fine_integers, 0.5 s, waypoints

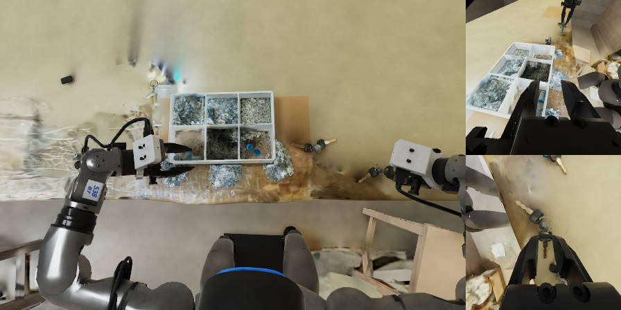R 257 -286 42, 15 41 -90, 94 -34 0, 20. L 276 140 88, 15 -88 -46, -98 -17 1, 34. Camera 150 6 701, 21 6 -97, 1 -100 -6
25748,-28621,4234,-23226,-16252,-5305,2023,27643,13991,8823,17060,-14242,10335,3405

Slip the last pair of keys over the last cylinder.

25442,-28894,3758,-23291,-16270,-5031,0,27643,13990,8825,17043,-14260,10352,3394
